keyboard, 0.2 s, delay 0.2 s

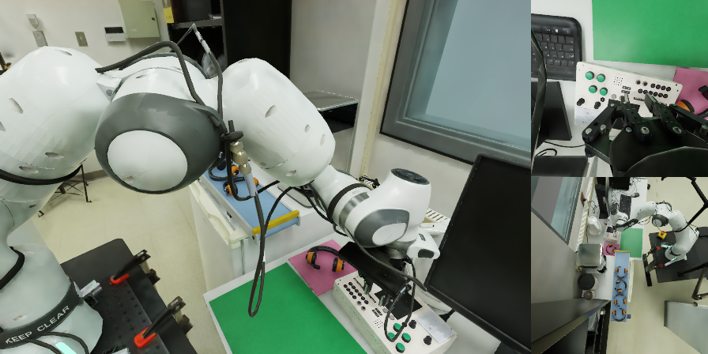R 271 585 420, 1 100 -2, -58 2 81, 37. Camera 697, -1 50 87, 100 1 0

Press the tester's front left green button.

> d4 f4 w19 k1 q5 x35
